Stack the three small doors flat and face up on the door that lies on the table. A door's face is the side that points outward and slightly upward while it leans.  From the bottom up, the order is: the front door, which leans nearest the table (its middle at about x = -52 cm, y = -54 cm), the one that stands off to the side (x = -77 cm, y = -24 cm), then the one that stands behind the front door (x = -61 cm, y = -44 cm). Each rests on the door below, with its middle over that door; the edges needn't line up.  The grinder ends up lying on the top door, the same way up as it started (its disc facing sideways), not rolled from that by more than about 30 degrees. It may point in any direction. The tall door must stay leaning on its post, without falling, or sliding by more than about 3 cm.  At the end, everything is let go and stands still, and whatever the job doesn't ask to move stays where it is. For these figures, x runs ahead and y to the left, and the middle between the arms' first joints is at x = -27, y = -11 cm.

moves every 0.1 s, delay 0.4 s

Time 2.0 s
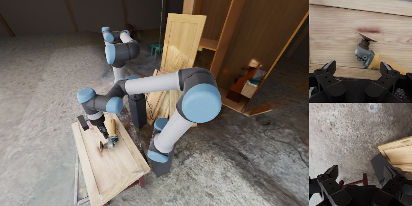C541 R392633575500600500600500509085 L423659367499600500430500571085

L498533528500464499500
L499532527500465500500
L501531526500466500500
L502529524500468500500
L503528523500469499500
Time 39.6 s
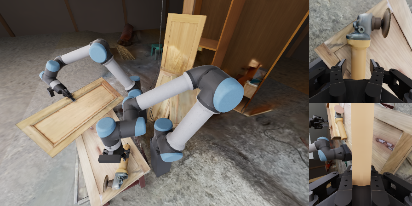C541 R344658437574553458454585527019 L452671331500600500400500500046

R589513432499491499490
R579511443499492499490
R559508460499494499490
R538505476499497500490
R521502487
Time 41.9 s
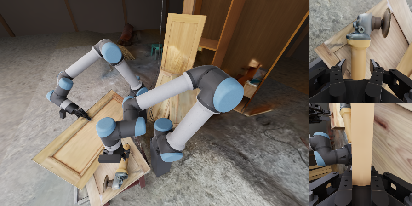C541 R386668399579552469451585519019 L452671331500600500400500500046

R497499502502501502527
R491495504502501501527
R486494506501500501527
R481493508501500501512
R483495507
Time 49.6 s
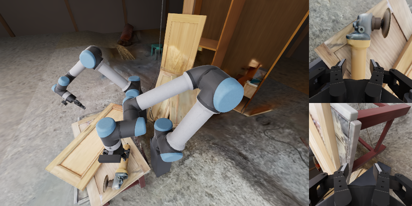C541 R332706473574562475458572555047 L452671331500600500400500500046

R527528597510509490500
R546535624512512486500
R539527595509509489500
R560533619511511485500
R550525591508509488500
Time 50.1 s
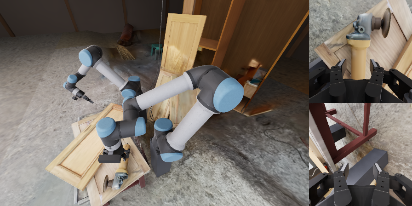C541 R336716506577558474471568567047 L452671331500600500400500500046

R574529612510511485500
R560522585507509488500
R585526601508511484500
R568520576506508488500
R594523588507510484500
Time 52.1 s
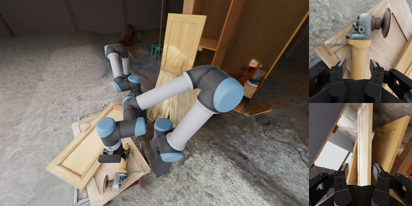C541 R436742594586516453534549580047 L452671331500600500400500500046

R589509472496506494500
R584509469495506495500
R574508467496505496500
R562507469496504498500
R548505474497503498500
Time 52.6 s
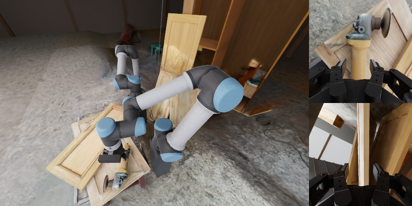C541 R468745592584506446545549575047 L452671331500600500400500500046

R534504480498502499500
R521502487
R512501492
R507500496
R504500498
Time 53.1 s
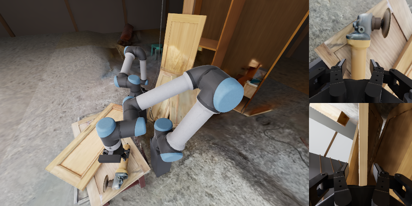C541 R489748583581501442550550571047 L452671331500600500400500500046

R502500499
hold
hold
hold
hold
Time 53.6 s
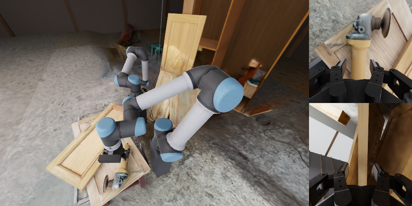C541 R493748580581500441551550570047 L452671331500600500400500500046

L498499502
L493498506500502500500
L486495513500504499500
L476492522501507499500
L467489534501511499500
L458485546501514499500
L452482559501517498500
L447479573501520498500
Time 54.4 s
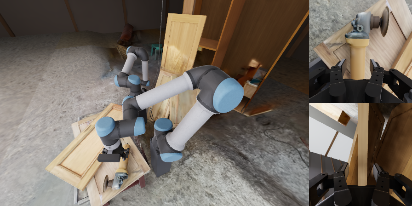C541 R493748580581500441551550570047 L451670333500600500400500501046

L446477588501522497500
L447475603501524497500
L452474618501526497500
L465479595500521498500
L473478605500522498500
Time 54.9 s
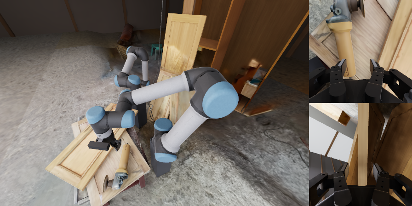C541 R493748580581500441551550570047 L438666347502600501401501516046

L481477617500524497500
L491474636500527497500
L496479612500522497500
L508478623499524497500
L522477632499525497500
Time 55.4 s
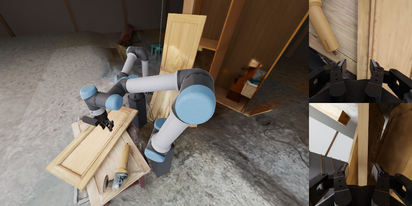C541 R493748580581500441551550570047 L425659377504600501408504539046

L521482606499520497500
L536480619499523497500
L552478626498525497500
L546483601498521498500
L563481610498523498500
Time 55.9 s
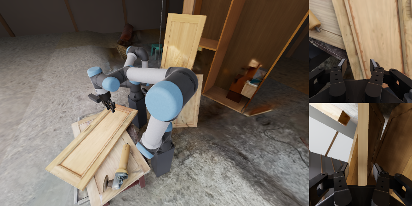C541 R493748580581500441551550570047 L424652414507600499421507561046

L580480614498525498500
L568484590498520499500
L586482595498523499500
L601482593497524499500
L584485573498519499500
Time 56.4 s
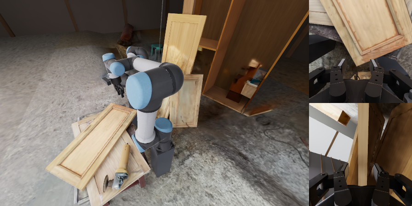C541 R493748580581500441551550570047 L439646451509599495440510579046

L600484572497521499500
L612484568497522499500
L591487552497518499500
L603487549497519499500
L610487542497520500500
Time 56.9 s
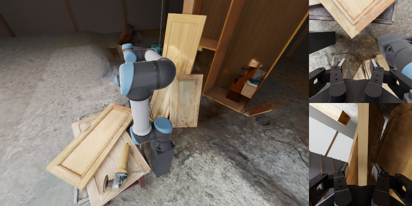C541 R493748580581500441551550570047 L463641476508599491458512590046

L620486538497521500500
L597489527498516500500
L597490521498516500500
L593491514498515500500
L591491510498515500500
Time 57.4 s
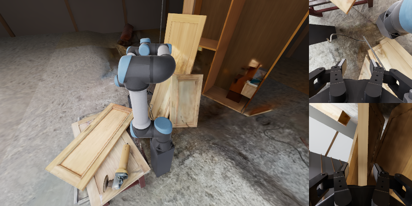C541 R493748580581500441551550570047 L493637493507599486477515596046

L585492506498513500500
L571493503498511501500
L553495501499508501500
L535497500499505501500
L520499500500503500500
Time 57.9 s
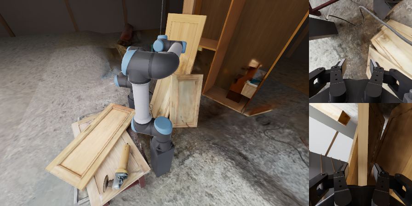C541 R493748580581500441551550570047 L522633499504599483494517598046

L511500500
L506500501
L503500501
L502500501
hold
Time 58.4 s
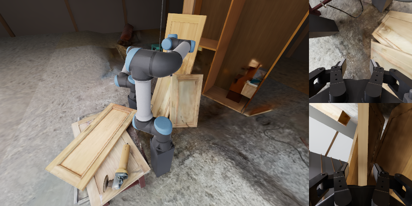C541 R493748580581500441551550570047 L538632500502598482502518598046

L504501505
L513502519498499498500
L526505538497498495500
L541511561495497492500
L553520582494496489500
L562531599492495487500
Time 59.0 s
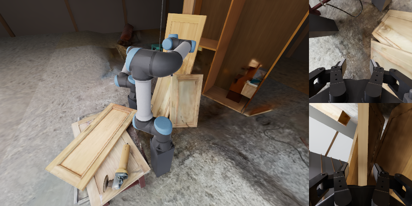C541 R493748580581500441551550570047 L539632500502598482502518598046

L566543609492494486500
L551537585493495489500
L549545585493494488500
L545551581493494488500
L543556578493494488500
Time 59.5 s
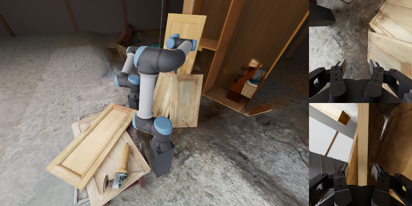C541 R493748580581500441551550570047 L552636519511597477501523597046

L537556570494495489500
L527546554495496492500
L516533536497497495500
L508520521498498497500
L502511511
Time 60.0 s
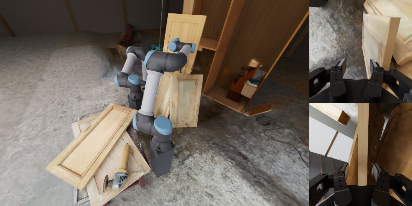C541 R493748580581500441551550570047 L568650546525593472499530596046

L499506505
L497503503
L496502501
L496501501
L497500500
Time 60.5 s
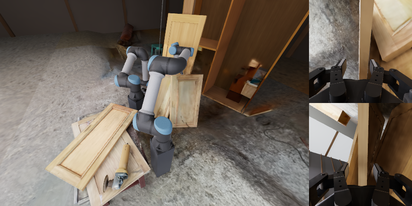C541 R493748580581500441551550570047 L575659556531590469499533595046

hold
hold
hold
hold
hold
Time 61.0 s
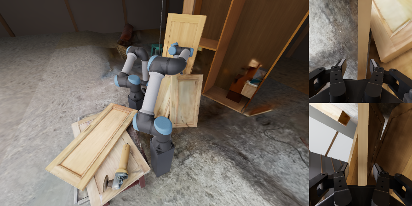C541 R493748580581500441551550570047 L574660557532590469498533594046

L503505498
L505511497
L507516497
L508516497
L509516496
L509517494
L510518493
L510518492
L511518492
